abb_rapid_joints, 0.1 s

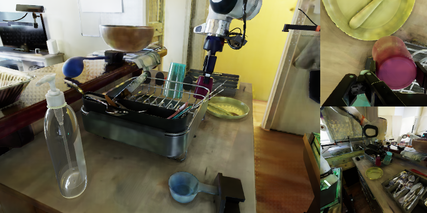R joints 5 6 -26 -127 20 129 -50, 510 -147 131, 4 21 -98, -27 94 19, 57. Camera 386 601 373, 35 -83 -44, -92 -40 3
MoveAbsJ [4.5,6.1,-25.6,-126.8,20.0,129.3,-50.0], vmax, fine, tool0;
g_MoveTo 56.8;

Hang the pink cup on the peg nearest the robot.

MoveAbsJ [4.1,8.2,-25.5,-125.2,22.0,128.5,-51.0], vmax, fine, tool0;
g_MoveTo 16.3;
